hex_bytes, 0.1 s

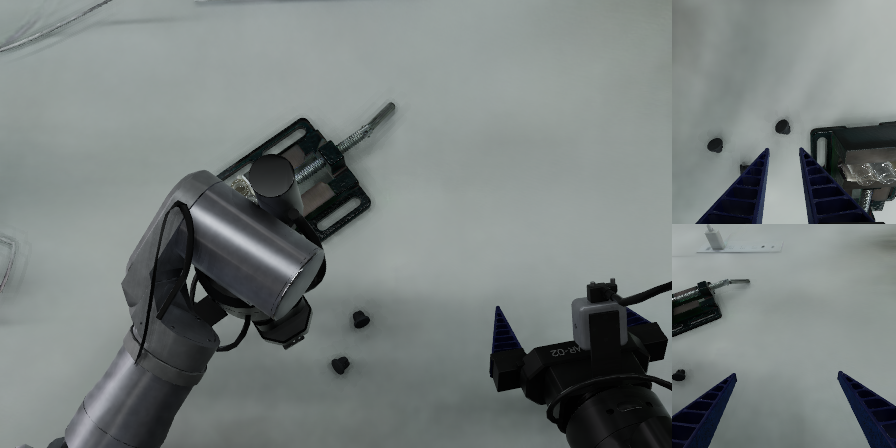R 220 915 163, -18 58 80, 98 5 19, 103. L -65 955 176, 0 100 0, -53 0 85, 32. Camera 1012, 0 96 26, 100 0 0

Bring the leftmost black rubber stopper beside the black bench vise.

8008008008008008000008017FB8028107FD579B0A
